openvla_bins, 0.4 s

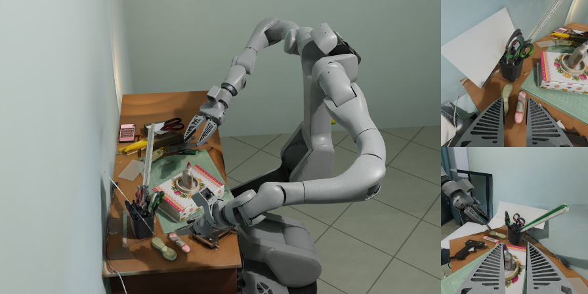R -101 -24 1866, -50 75 -44, -86 -38 35, 45. L -115 258 1646, -58 28 76, 63 -44 64, 47. Camera 1261, 0 -83 -56

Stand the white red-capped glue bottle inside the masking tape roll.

127 109 130 129 128 129 98 128 128 128 128 128 128 102
